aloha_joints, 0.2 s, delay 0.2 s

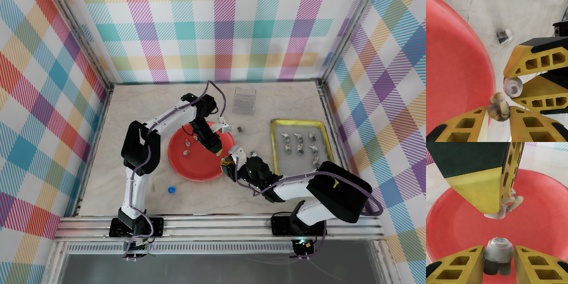R joints 50 82 15 46 2 6, 237 -37 99, 63 68 -37, 71 -70 -8, 23. L joints -35 121 103 -75 37 21, 267 -3 124, -39 -46 -80, -69 -43 59, 17. Camera -168 -3 946, 50 2 -86, -1 -100 -2
[-0.610, 2.118, 1.790, -1.311, 0.647, 0.372, 0.18, 0.867, 1.429, 0.255, 0.800, 0.040, 0.112, 0.25]

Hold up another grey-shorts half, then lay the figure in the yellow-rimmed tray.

[-0.621, 2.112, 1.807, -1.312, 0.705, 0.380, 0.00, 0.867, 1.430, 0.255, 0.800, 0.040, 0.112, 0.00]
